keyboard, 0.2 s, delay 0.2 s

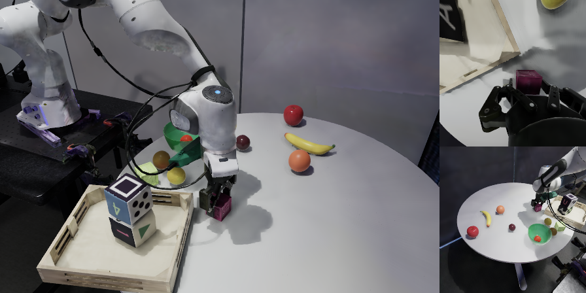R -2 697 718, 0 100 0, 55 0 83, 76. Camera 721, 0 57 82, 100 0 0

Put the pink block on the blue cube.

> x59
